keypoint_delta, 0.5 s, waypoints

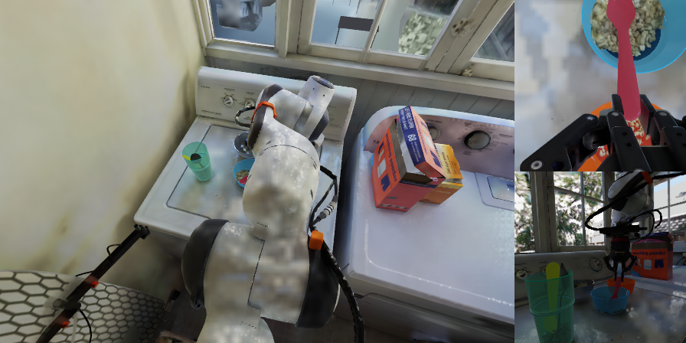R 47 690 515, -33 94 -8, -25 0 97, 22. Camera 769, -2 81 58, 100 3 0

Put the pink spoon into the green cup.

R466398495508508554508500506
